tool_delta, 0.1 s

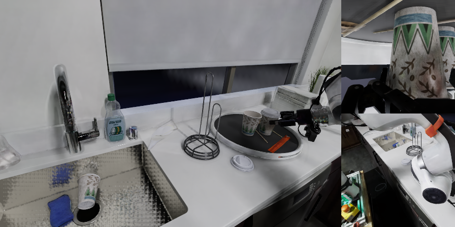R 530 358 769, -78 36 50, -54 0 -84, 84. Camera 462, 2 41 91, 100 -4 0

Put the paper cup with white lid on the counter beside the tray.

R508494512501501501500
